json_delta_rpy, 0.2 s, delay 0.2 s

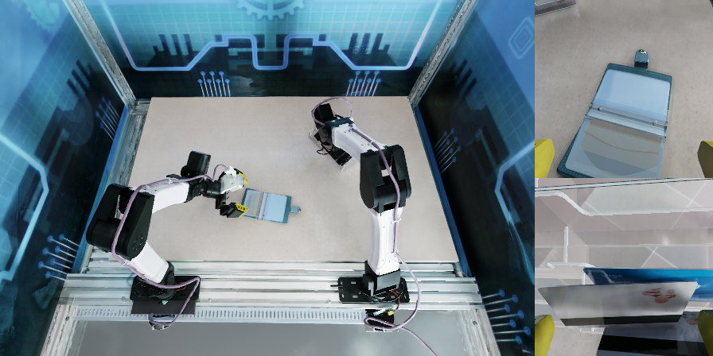R 480 -234 59, 40 -31 -86, -77 -62 -14, 93. L 273 78 87, 6 -86 -51, -100 -8 1, 93. Camera -159 -6 953, 50 1 -87, 1 -100 -1

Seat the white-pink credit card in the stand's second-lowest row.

{"right": {"position": {"x": 0.2, "y": 0.2, "z": -0.3}, "rotation": {"roll": 0.0, "pitch": 0.1, "yaw": 0.0}}, "left": {"grip": 1.00}}
